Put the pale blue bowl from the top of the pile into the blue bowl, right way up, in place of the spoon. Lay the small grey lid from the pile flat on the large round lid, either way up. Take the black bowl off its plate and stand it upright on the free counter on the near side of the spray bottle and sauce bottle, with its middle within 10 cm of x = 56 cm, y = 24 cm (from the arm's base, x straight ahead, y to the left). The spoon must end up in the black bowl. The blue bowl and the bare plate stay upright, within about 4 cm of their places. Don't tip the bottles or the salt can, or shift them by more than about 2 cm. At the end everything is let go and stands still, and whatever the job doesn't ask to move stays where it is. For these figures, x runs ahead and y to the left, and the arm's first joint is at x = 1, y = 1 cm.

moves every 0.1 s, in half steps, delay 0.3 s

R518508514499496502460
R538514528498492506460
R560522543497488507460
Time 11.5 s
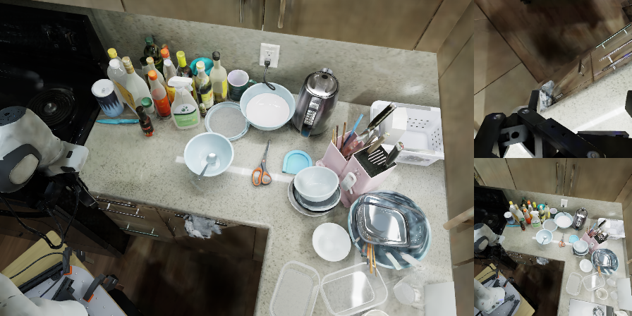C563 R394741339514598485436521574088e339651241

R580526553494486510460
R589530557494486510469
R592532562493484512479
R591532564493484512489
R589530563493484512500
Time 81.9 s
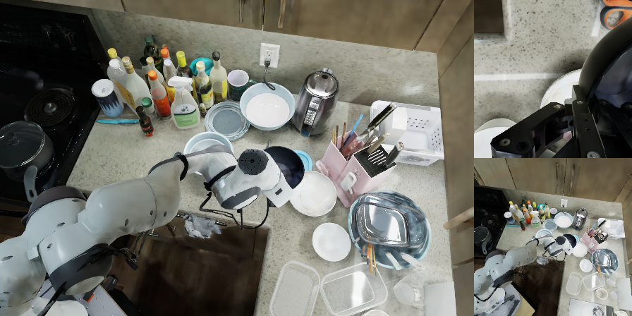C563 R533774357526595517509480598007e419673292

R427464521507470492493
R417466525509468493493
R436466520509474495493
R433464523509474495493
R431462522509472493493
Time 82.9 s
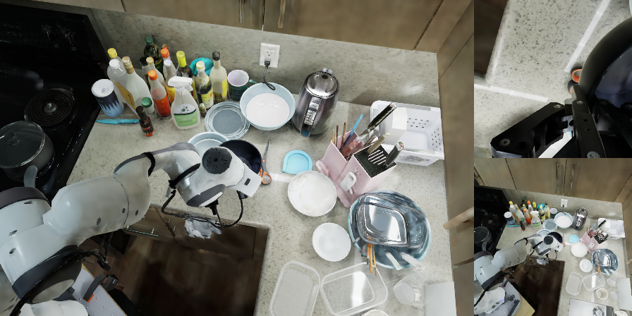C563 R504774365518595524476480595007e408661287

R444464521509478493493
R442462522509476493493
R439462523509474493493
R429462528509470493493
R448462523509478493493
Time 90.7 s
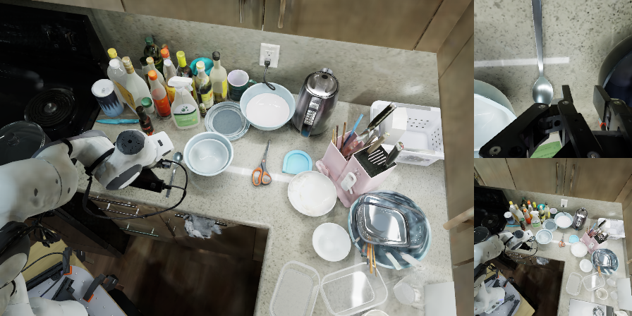C563 R430781385496596528402490519030e385651285

R516536491
R508538501
R504540506
R503542510
R503544510500502500500
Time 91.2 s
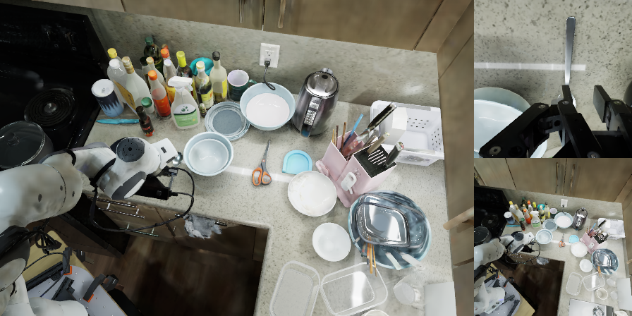C563 R436784378504597525402499518030e386651285

R503540510
R502538512
R501538513
R501536513
R502534512
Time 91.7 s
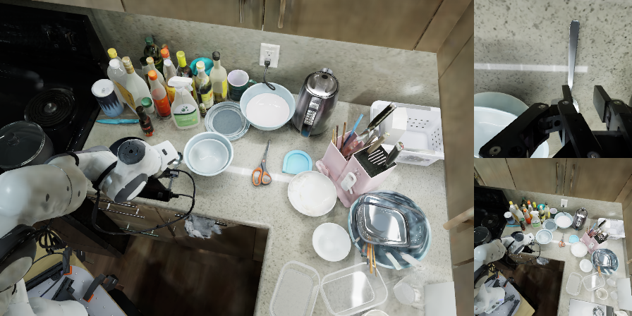C563 R437787378505597525402500518030e388652286

R502530512
R502528512
R502526512
R502524512
R502522512
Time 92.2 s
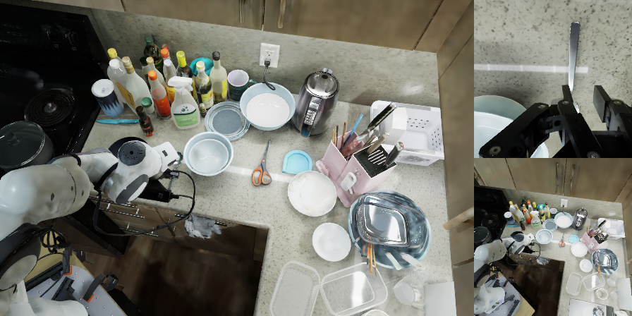C563 R437789378505597525402500518030e390653287

R503516510
R503508508
R502502505
R501496503
R500494500
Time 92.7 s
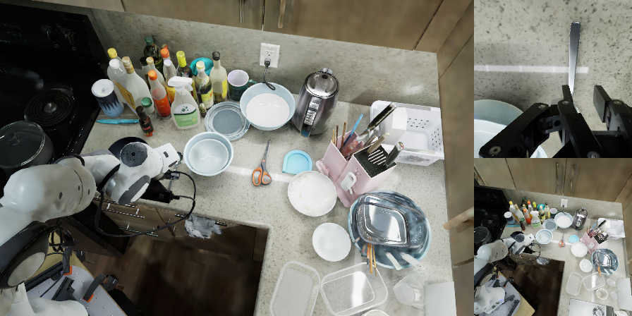C563 R437793379504597525402499518030e392654288

R499496497
R498496495
R498498495
R498498495
R498498495
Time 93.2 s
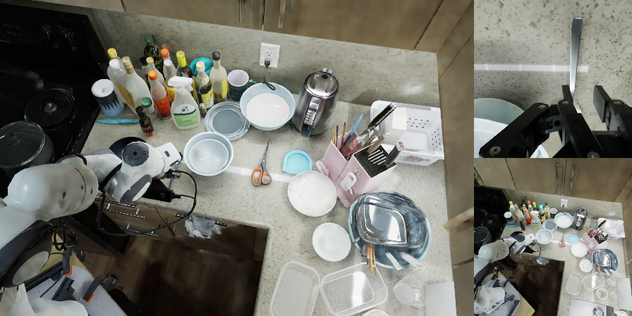C563 R437792380504597526402499519030e393655289

R498498495
R498498495
R499506497
R500516500
R500532504
R502548512
R503558519
R506562524
R508554524
R509546525
R510540523
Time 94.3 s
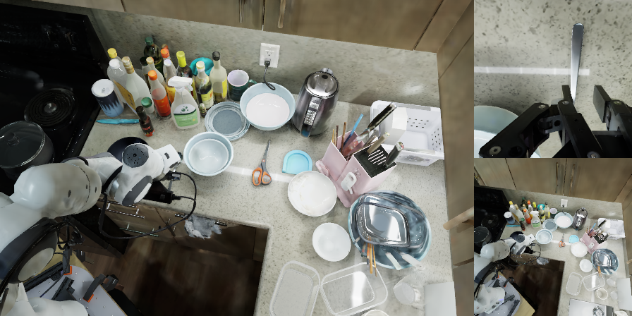C563 R437798380505597524402500518030e395657292

R510534523
R509528521
R508526518
R508528518
R507526516
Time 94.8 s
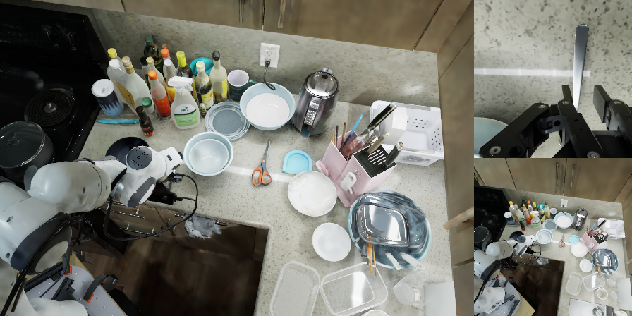C563 R437803382505597524402500518030e399660295

R507526516
R507522516
R507520514
R506518513
R506516511
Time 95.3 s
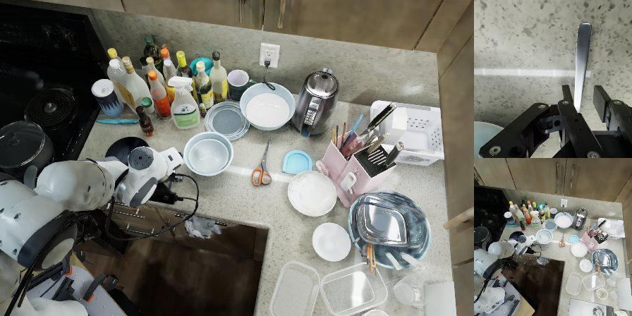C563 R438806383505597524402500518030e400662297

R506514511
R506512511
R506512511
R505512510
R502510507
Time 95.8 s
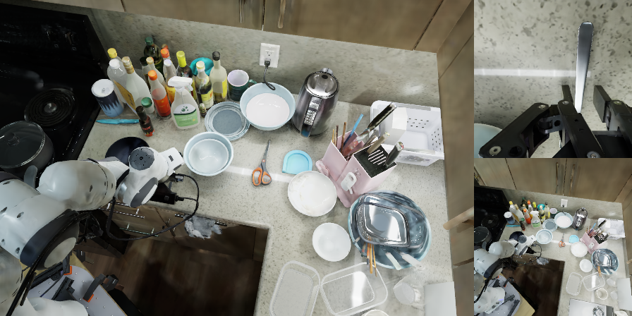C563 R438806383504597525402500518030e400662298

R500506504
hold
hold
hold
hold
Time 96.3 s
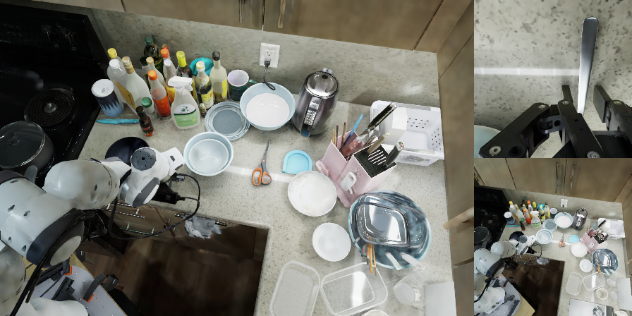C563 R438808385504597525402500518030e402664299

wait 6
R499498497500500500470
R499498497500500500470
R499498497500500500473
R499498497500500500483
R499498497500500500489
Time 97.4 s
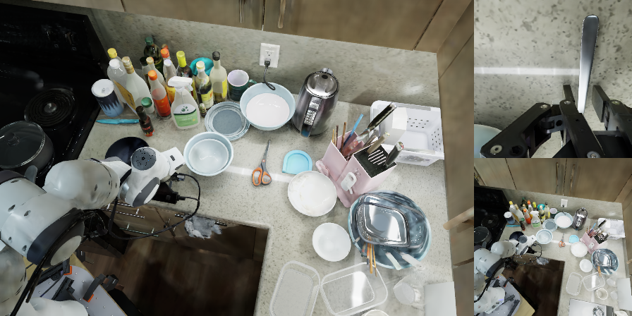C563 R439808385504597525402500519022e402664299

R499498497500500500490
R499498497500500500490
hold
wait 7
R501474498
R500448496
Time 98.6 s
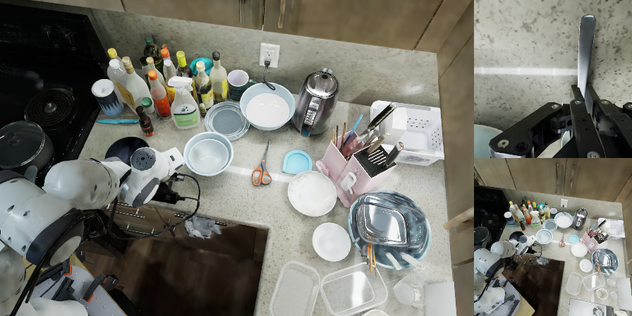C563 R438808384504597525402500518010e401664299

R499406491
R495374485
R472358483490500503490
R449354482483498504490
R423388489476496506490
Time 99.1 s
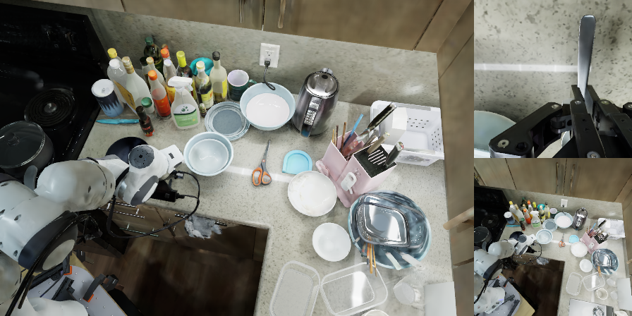C563 R439801385505596526402500519010e398660295

R405420497472498506490
R399448505471500508490
R402468515468500509490
R406476521467500508490
R411480525467500508490
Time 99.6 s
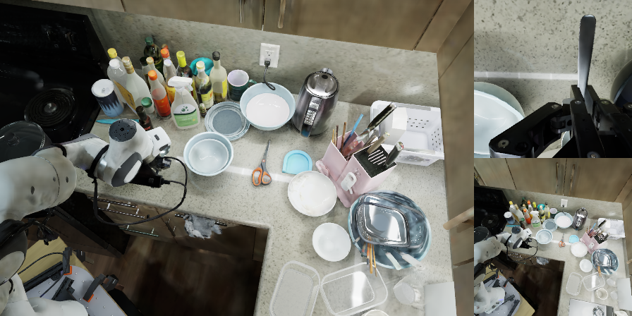C563 R429780382504599514402501518010e384651286

R411482529467500508490
R409484535467500508490
R408488537468500511490
R416518538470500510490
R427548538474500511490
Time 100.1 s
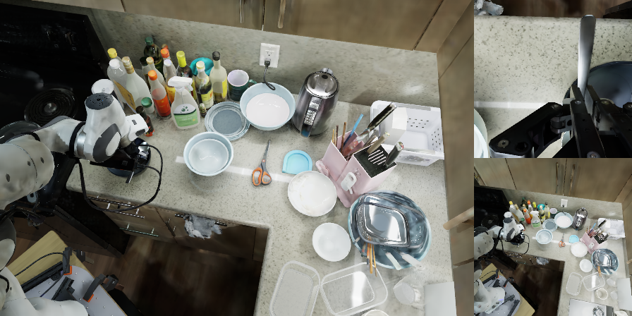C563 R410775382500600493402502518010e379650287

R454550534481500510490
R476564529488500508490
R492566527493500506490
R497558525498500506490
R496554526
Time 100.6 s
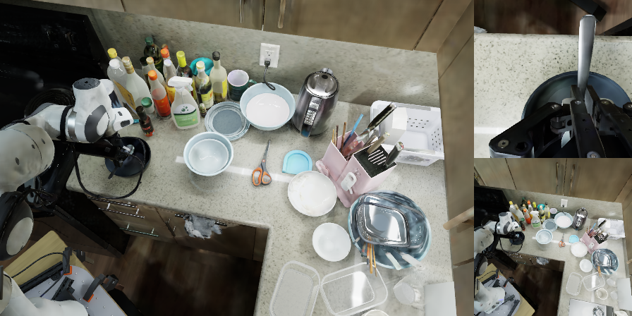C563 R396779384497597477402502518010e382654295

R498548527
R498544527
R498536527
R496534526
R497530525
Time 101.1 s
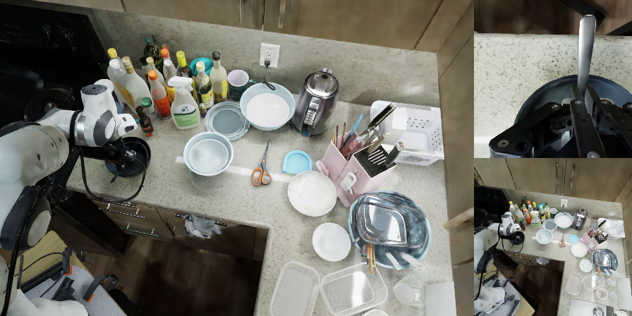C563 R396787384496597475402501519010e386657300

R497528525
R497528525
R497528525
R498526523
R498522523
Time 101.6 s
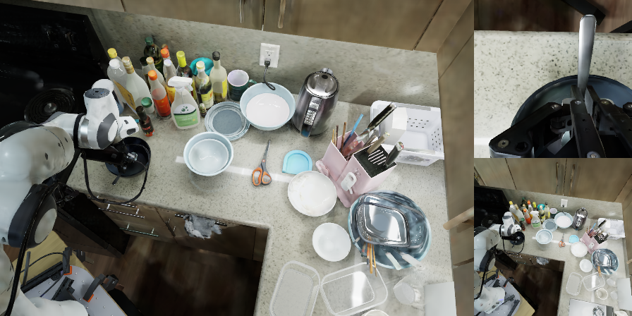C563 R396791384496597475402501519010e388659302

R498518523
R498516523
R498514523
R496512520
R498508516
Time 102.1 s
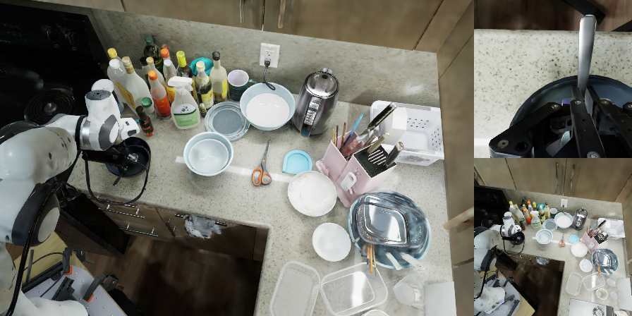C563 R396793384496597475402501519010e389660303

R500504511
R502502505
hold
R501498496
R500496496
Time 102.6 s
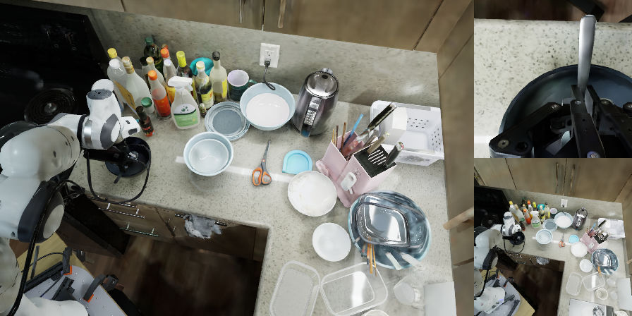C563 R396795387495597476402500518010e389662305

R500496496
R500496496
R500496496
R500496496
R500496496
R500496496
R500496496498500499520
R500496496498500499520
R500496496498500499519
R500496496498500499511
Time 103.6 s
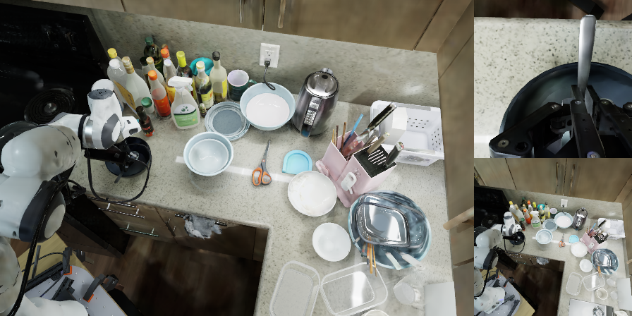C563 R396795388495597476402499519010e390662305

R498482495
R498468495
R497442497
R495420496
R489394489
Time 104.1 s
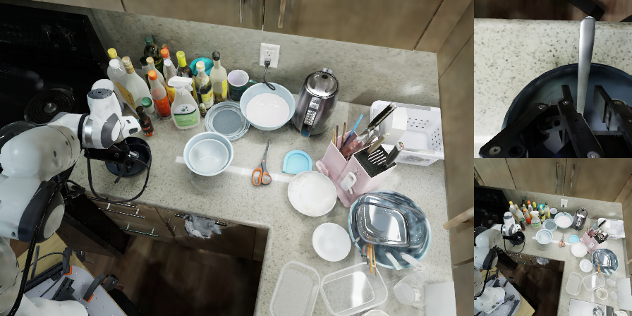C563 R396794387495597475402500518030e389661304

R486378482
R486388475502500507500
R487402473503498508500
R488434476503498510500
R489462479503498510500
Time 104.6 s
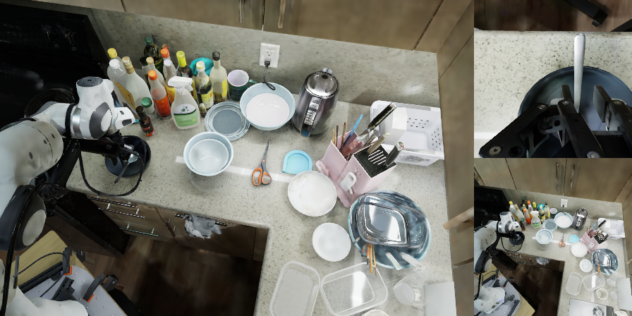C563 R397778386499597474402504519030e383656298

R489486485500498511500
R489500489500496511500
R490504494500496511500
R489506496502496512500
R490504498502498512500
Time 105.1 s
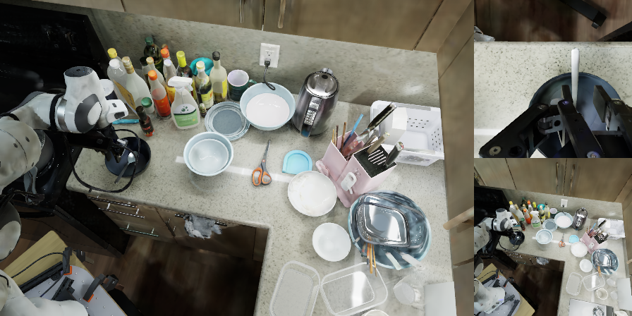C563 R396766383499597475402505520030e378651291

R490504498503498510500
R494502500502498507500
R496502500
R497502503
R497500503
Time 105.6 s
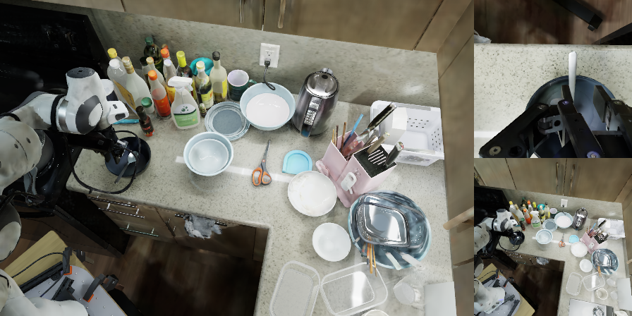C563 R396767382497597475402502519030e378651291

hold
hold
hold
hold
hold
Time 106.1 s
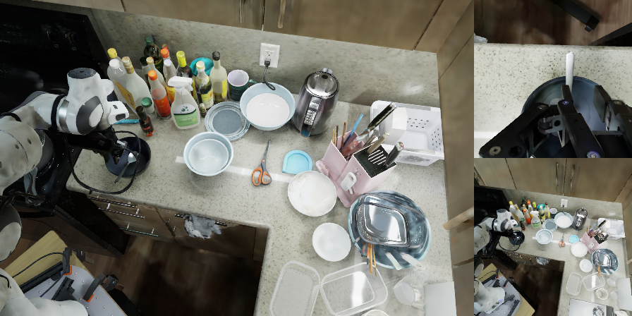C563 R395767382495597475402500518030e378651291

hold
hold
hold
hold
hold
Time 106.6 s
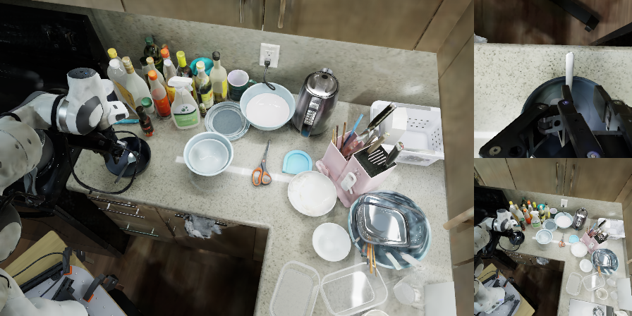C563 R395767382495597475402500518030e378651291

hold
hold
hold
hold
hold
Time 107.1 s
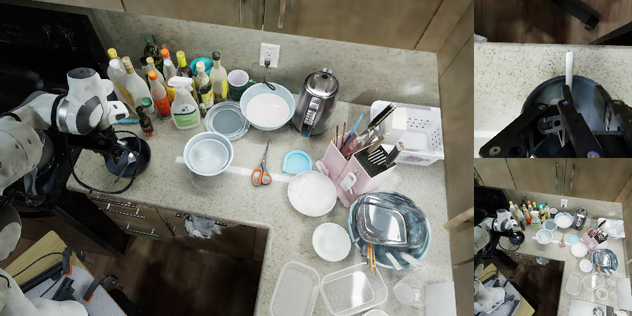C563 R395767382495597475402500518030e378651291

done
